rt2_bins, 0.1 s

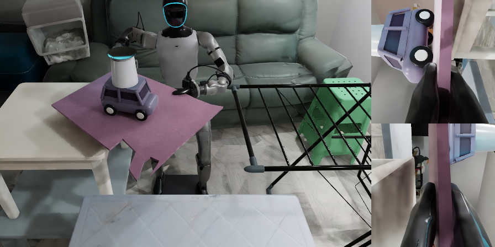R 172 -262 960, 97 26 4, -4 -1 100, 9. L 339 -6 957, 37 -93 2, -1 -3 -100, 8. Camera 1391 22 1651, -78 1 -63, 1 100 1

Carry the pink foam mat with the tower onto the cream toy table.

0 120 120 127 128 128 123 255 125 117 128 128 128 123 255
